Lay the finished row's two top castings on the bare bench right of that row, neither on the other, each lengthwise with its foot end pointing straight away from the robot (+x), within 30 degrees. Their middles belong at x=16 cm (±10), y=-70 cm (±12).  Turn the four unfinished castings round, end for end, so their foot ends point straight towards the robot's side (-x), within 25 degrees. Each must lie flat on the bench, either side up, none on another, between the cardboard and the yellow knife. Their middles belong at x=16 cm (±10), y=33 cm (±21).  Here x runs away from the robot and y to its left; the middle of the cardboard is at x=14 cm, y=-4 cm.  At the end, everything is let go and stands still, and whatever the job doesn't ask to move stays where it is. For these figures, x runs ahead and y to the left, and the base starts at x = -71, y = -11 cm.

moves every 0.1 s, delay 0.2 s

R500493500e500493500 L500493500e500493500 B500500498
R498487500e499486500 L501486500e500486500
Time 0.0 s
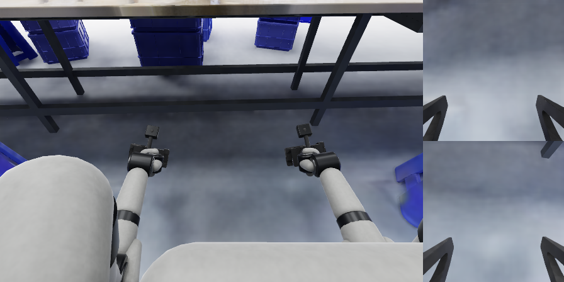C546 R585655385514565575597478501089e573602267 L440657386486567573597524497090e451602270

R498482500e499481500 L501480500e500480500
R498479500e499479500 L501478500e500478500
R498478500e499478500 L501478500e500478500
R498479500e500478500 L501478500e500478500
R498479500e499478500 L501478500e500478500
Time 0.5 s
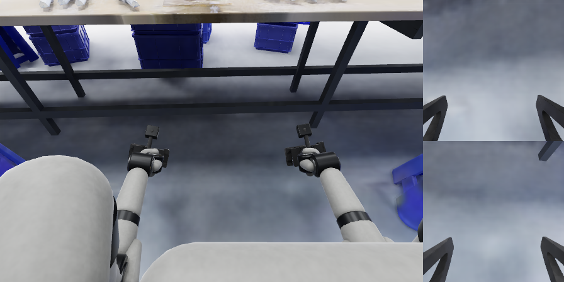C546 R584653384513565575597478503089e574601266 L439655382484567573597524499090e453601266

R498478500e499478500 L501478500e500478500
R498478500e499478500 L501478500e500478500
R498479500e499478500 L501478500e500478500
R498479500e499478500 L501478500e500478500
R497478501e499478500 L501478500e500478500
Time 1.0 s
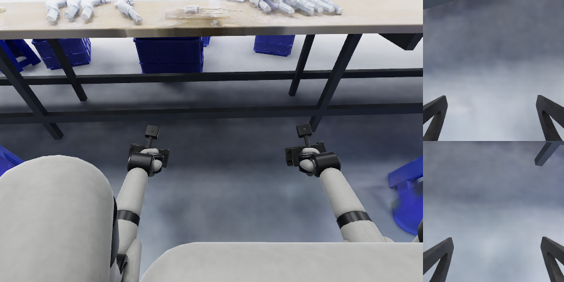C545 R585651385514565575597478501089e573599268 L440653387486567573597524497090e451599270

R497478501e499478500 L500478500e500478500
R498478500e499478500 L500478500e500478500
R498478500e500478500 L500478500e500478500
R498479500e499478500 L500478500e500478500
R499479500e499478500 L500478500e500478500
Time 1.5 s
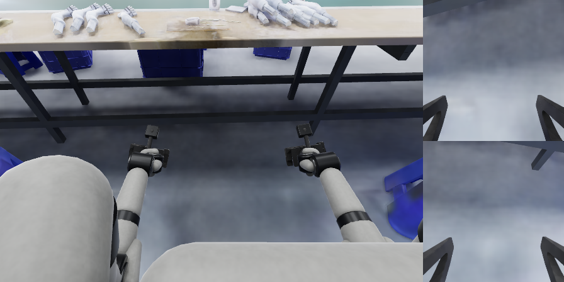C546 R591651383513565575597478502089e581600265 L446653382485567573597524498090e459599266

R498479500e499478500 L500478500e500478500
R497478500e499478500 L500478500e500478500
R498478500e499478500 L500478500e500478500
R498479500e500478500 L500478500e500478500
R498479500e499478500 L500478500e500478500
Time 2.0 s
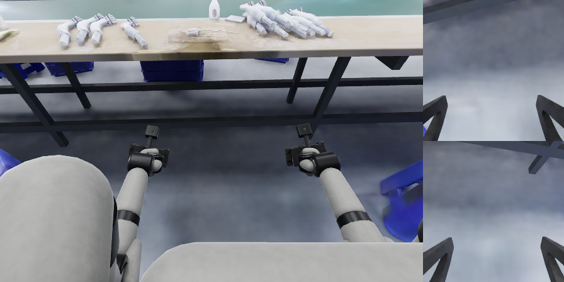C546 R583656382513565575597478502089e573604264 L438658381485567573597524499090e451604265

R499478500e499478500 L501478500e500478500
R498478501e499478500 L500478500e500478500
R498478501e499478500 L500478500e500478500
R498479500e500478500 L500478500e500478500
R498479500e500478500 L500478500e500478500
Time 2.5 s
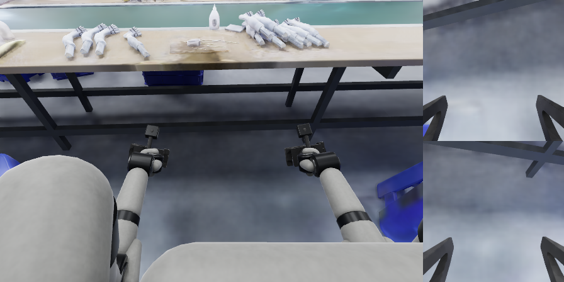C546 R584651384513565575597478502089e574599266 L439653384485567573597524498090e452599267

R498478500e499478500 L500478500e500478500
R499478500e499478500 L500478500e500478500
R498479500e499478500 L500478500e500478500
R498479500e499478500 L501478500e500478500
R498478501e499478500 L500478500e500478500
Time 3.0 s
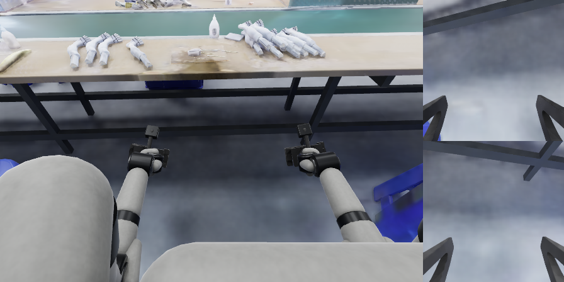C546 R590655388513565575597478502089e579604270 L444657387485567573597524499090e458604270

R497478501e499478500 L500477500e500478500
R497478500e499478500 L501478500e500478500
R498478500e500478500 L500478500e500478500
R498478500e499478500 L500478500e500478500
R499478500e499478500 L500478500e500478500
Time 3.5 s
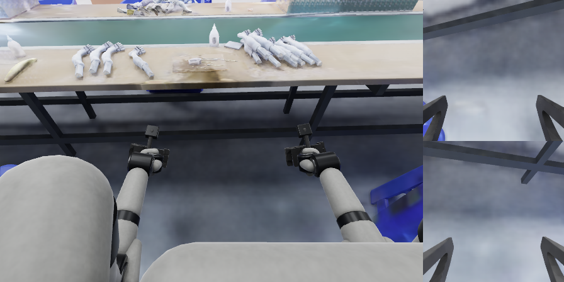C545 R587647386513565575597478502089e576596268 L441649386485567573597524498090e455595269

R498479500e499478500 L500478500e500478500
R498479500e499478500 L501478500e500478500
R498478501e499478500 L500477500e500478500
R498478501e499478500 L500477500e500478500
R498479500e499478500 L500478500e500478500
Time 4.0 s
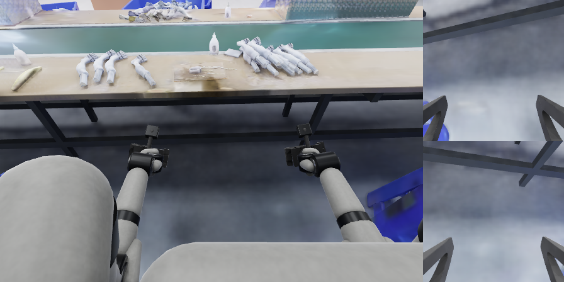C546 R588654381513565575597478503089e578602263 L443656380485567573597524499090e457602263

R498479500e500478500 L500478500e500478500
R498478500e500478500 L500478500e500478500
R498478500e499478500 L500478500e500478500
R498479500e499478500 L500478500e500478500
R498479500e499478500 L500478500e500478500
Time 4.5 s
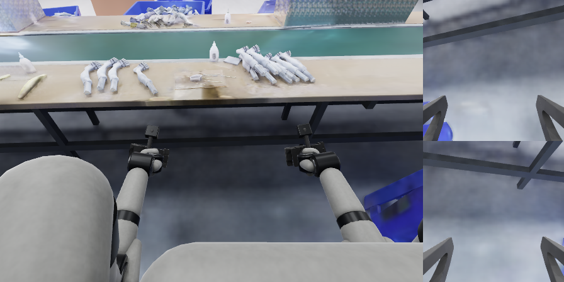C546 R591654382513565575597478502089e580603264 L445656381485567573597524498090e459602265

R498478500e499478500 L500478500e500478500
R497478500e499478500 L500478500e500478500
R497479500e499478500 L500478500e500478500
R498479501e499478500 L500478500e500478500
R498478501e499478500 L500478500e500478500
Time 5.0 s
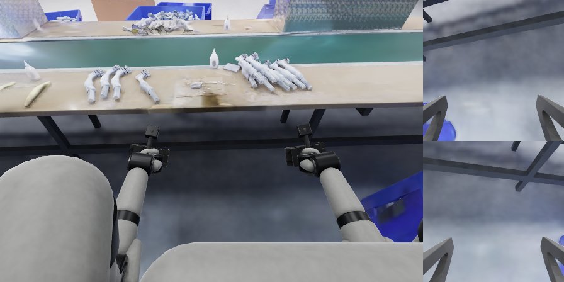C546 R582656385515565575597478500089e569605267 L436658387486567573597524497090e448604270

R498478500e499478500 L500478500e500478500
R498478500e500478500 L500478500e500478500
R498479500e500478500 L500477500e500478500
R498479500e499478500 L500477500e500478500
R499478500e499478500 L500478500e500478500
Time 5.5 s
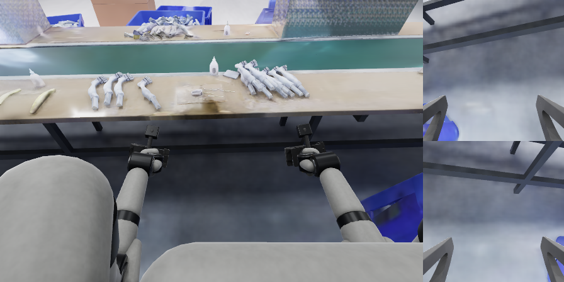C546 R587655386513565575597478502089e576604268 L442657385485567573597524498090e455603269

R498484500e499484500 L500484501e500484500
R497492500e499491500 L500491500e500491500
R498497500e499497500 L500496500e500496500
Re499498500 Le500498500
R498499500e499498500 Le500498500
